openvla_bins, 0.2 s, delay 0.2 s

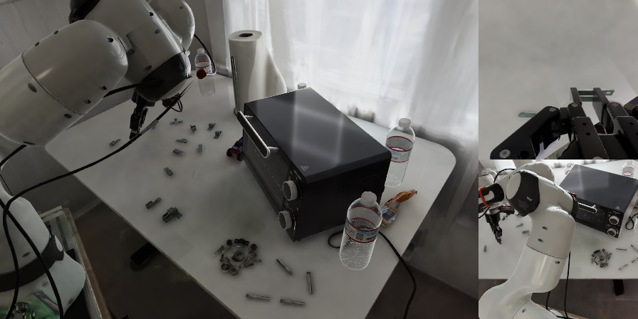R -349 -81 1093, -34 88 34, 5 38 -92, 21. Camera 647, -9 -78 -62

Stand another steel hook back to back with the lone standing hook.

133 133 119 125 154 144 0
